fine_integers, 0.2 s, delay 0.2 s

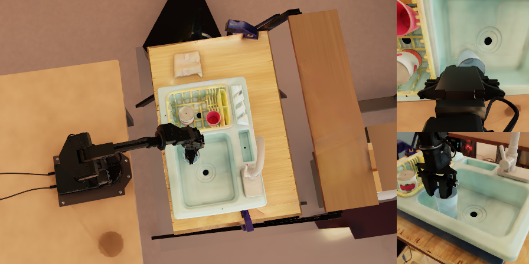R 255 1 94, -3 -7 -100, -5 -100 7, 25. Camera 249 -209 1381, 3 19 -98, 98 -19 -1
25519,62,9443,30680,-739,-422,2475

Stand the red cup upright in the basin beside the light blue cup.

30796,5988,13797,30585,-853,-99,2478
